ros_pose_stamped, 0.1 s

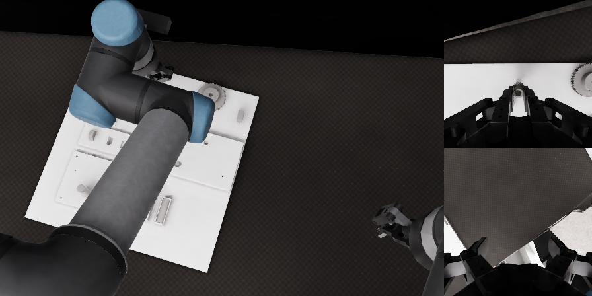R 328 -247 310, -1 -1 -100, -64 -77 1, 85. L 695 189 65, 12 -3 -99, -25 -97 0, 14. Camera 239 20 1111, 28 1 -96, 4 -100 0
right_pose: {position: {x: 0.3281, y: -0.2474, z: 0.3105}, orientation: {x: 0.941, y: -0.338, z: -0.004, w: 0.006}}
right_gripper: {position: 0.0849}
left_pose: {position: {x: 0.6948, y: 0.1886, z: 0.0651}, orientation: {x: 0.990, y: -0.127, z: 0.061, w: 0.008}}
left_gripper: {position: 0.0141}

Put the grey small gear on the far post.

right_pose: {position: {x: 0.3281, y: -0.2474, z: 0.3104}, orientation: {x: 0.941, y: -0.338, z: -0.004, w: 0.006}}
left_pose: {position: {x: 0.6939, y: 0.1894, z: 0.0594}, orientation: {x: 0.990, y: -0.127, z: 0.061, w: 0.008}}
left_gripper: {position: 0.0000}
